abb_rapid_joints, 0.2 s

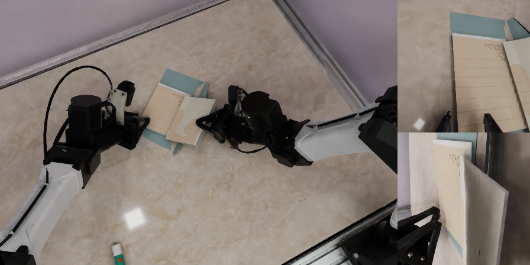R joints 27 115 46 41 -13 83, 416 -151 43, 66 58 -48, -36 -31 -88, 2. L joints -33 150 115 -8 25 2, 499 -22 21, 31 -72 -62, -78 -57 26, 32. Camera 147 1 766, 32 -17 -93, -45 -90 1
T_ROB_R: MoveAbsJ [26.6,115.0,45.6,41.2,-12.8,83.0], vmax, fine, tool0;
T_ROB_R: g_MoveTo 2.3;
T_ROB_L: MoveAbsJ [-33.3,149.7,115.0,-8.5,24.9,1.8], vmax, fine, tool0;
T_ROB_L: g_MoveTo 31.9;

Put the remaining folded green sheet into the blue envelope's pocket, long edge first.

T_ROB_R: MoveAbsJ [27.0,115.0,46.0,41.0,-12.2,83.6], vmax, fine, tool0;
T_ROB_R: g_MoveTo 0.0;
T_ROB_L: g_MoveTo 31.2;
